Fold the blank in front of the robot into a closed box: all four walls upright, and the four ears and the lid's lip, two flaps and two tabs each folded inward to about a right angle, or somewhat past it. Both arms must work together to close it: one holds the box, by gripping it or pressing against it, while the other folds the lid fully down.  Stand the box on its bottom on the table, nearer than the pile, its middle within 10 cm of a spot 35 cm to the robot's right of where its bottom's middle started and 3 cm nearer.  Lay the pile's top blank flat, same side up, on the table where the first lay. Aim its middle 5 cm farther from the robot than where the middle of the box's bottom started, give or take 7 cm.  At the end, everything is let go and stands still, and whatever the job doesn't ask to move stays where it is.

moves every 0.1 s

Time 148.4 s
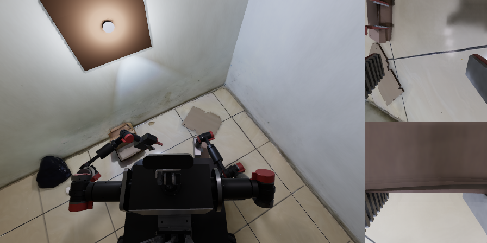C562 R521866373494600500506500400063e563779314 L451834376561579502423560477070e362769318

R515501499 L498495500
R514500500 L497495500
R512500500500500499500 L497496501
R512500499500501498500 L498496501
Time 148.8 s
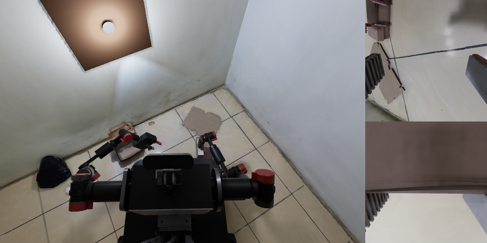C562 R526866373496600500506501400063e566780313 L450832376561579502423560477070e361768318

R513500499 L498496500
R514500500500500499500 L497495500
R515500500500500498500 L497495500
R514500500 L497495501
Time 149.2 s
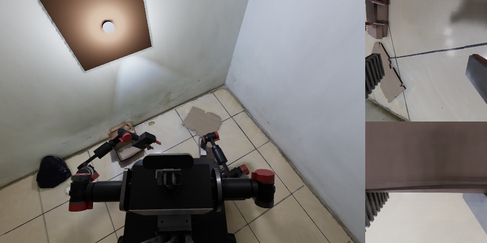C562 R532866373499600500505501400063e569781312 L449830376561579502423560477070e360768318

R514500499500501499500 L497495501
R512501499 L498496500
R503498499 L496493500
R495495500 L494489501
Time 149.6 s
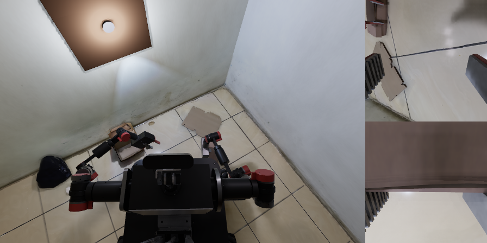C562 R536865373500600500504500400063e572781312 L448827376561579502423560477070e358767318

R494496500 L494490501
R497492500 L496493501
R499488501 L497494500
R500487501 L497494500
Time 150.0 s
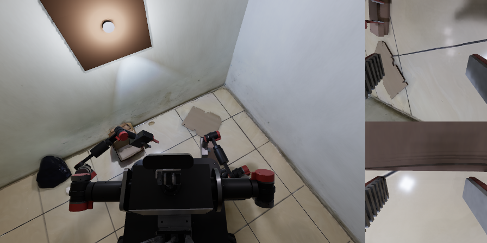C562 R534861372499600500504500400063e571781312 L446823376561579502423560477070e356765318

R500487500 L497495501
R501488500 L498496501
R500490500 L498496500
R500492500 L498496500
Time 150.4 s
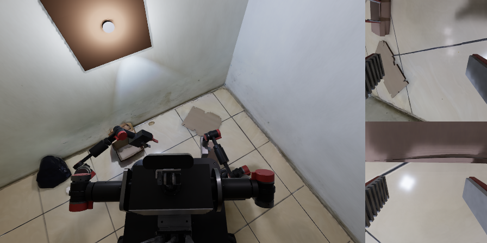C562 R534857372499600500504500400063e571781312 L445822376561579502423560477070e355765318

R500492500 L498497500
R500492500 L498497500
R500493500 L498497501
R500494500 L499497501
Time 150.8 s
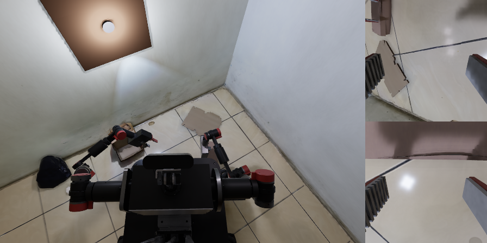C562 R534853372499600500504500400063e571781312 L444820376561579502423560477070e355764318

R500494500 L499498500
R500495500 L499498500
R500496500 L499498500
R500496500 L499498500
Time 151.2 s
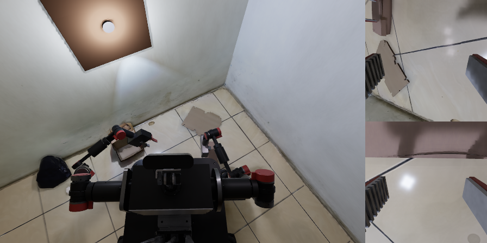C562 R534851372499600500504500400063e571781312 L444819376561579502423560477070e354764318

R501496500
R501496500 L499499501
R500497500 L499499501
R500497500 L499498500
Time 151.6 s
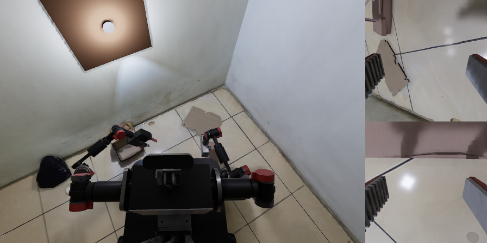C562 R534850372499600500504500400063e571781312 L443819376561579502423560477070e354764319

R500497500
R500497501
R500497501 L500499500
R500497500 L499498500
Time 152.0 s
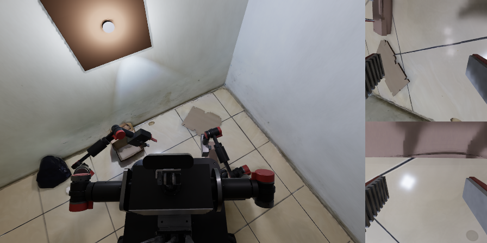C562 R534849372499600500504500400063e571781312 L443818376561579502423560477070e354763319

R500497500
R500498500 L499499501
R500498500 L500499500
R500497500 L500498500
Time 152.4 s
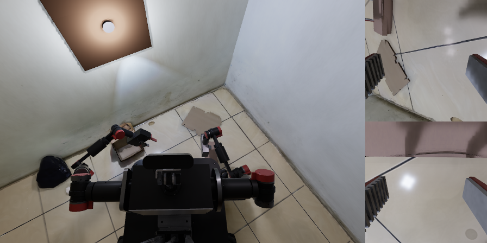C562 R534848372499600500504500400063e571781313 L443818376561579502423560477070e353763319

R500498500
hold
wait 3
R500500501e499499501
R500500504501497500500e499499502
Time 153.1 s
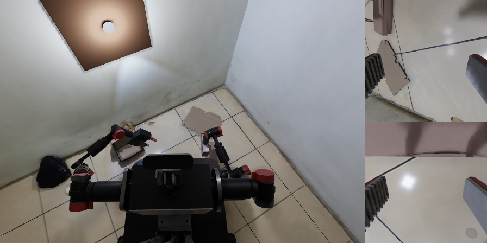C562 R534847373499600500505500400063e571781313 L443818376561579502423560477070e353763319

R500501507502494500500e500499503
R501502511502492500500e501498505
R501501515503490501500e501498506
R501501518504488501500e501498506
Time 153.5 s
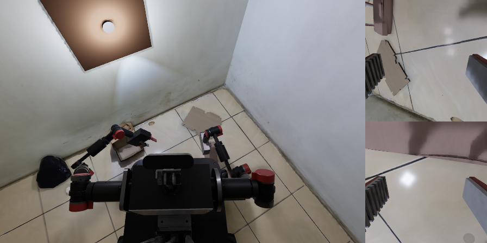C562 R534848378498600504519504402063e572780315 L443818376561579502423560477070e353763319

R502502521505486500500e501497507
R502501524505485500500e502497508
R502501526506484500500e502496508
R503500527507482500500e503497507
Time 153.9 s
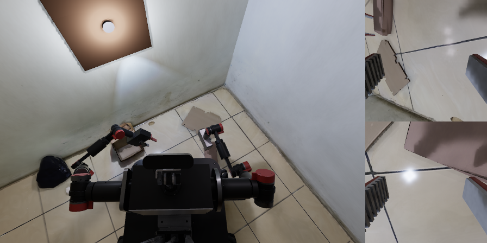C562 R535848388496599512543512410063e572779318 L443818376561579502423560477070e353763319

R504500528507481499500e503496508
R505499531508480498500e502495509
R505498532509479497500e502495509
R505498532509479497500e503495510
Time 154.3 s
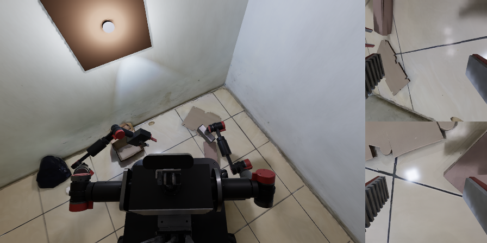C562 R536848401493597522569521431063e573777322 L443818376561579502423560477070e353763319

R506497532509480496500e503494510
R507496532509480495500e503494510
R507495532509479495500e502494510
R507494531509480494500e502494510
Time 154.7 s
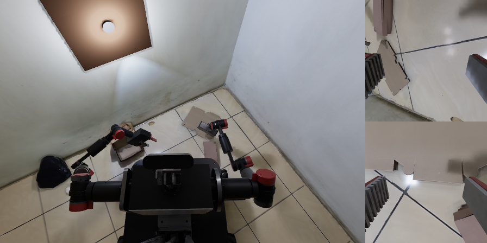C562 R538846415491594533589523460063e574775326 L443818376561579502423560477070e353763319

R508493530509481493500e503494510
R508493529509482493500e503494509
R508493527509483493500e502495508
R508492526508484492500e502495508
